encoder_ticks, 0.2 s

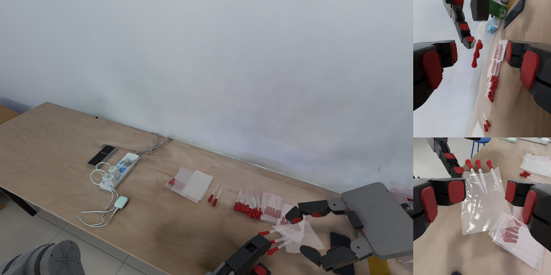R joints 118 -45 67 65 -74 90 -99, 392 -283 150, -1 83 -56, 100 3 2, 52. L joints 42 99 69 -89 50 92 -62, 343 -166 142, 59 -80 -12, -29 -7 -95, 106. Torso joints 592. Base. Camera 133 0 804, 75 0 -66, 0 -100 -1
3385,1541,2809,2787,1202,3073,922,52,2523,3171,2836,1033,2621,3091,1345,106,592,0,0,2048

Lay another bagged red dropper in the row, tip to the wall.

3385,1541,2809,2787,1202,3073,922,42,2522,3171,2835,1031,2621,3091,1347,106,592,0,0,2048
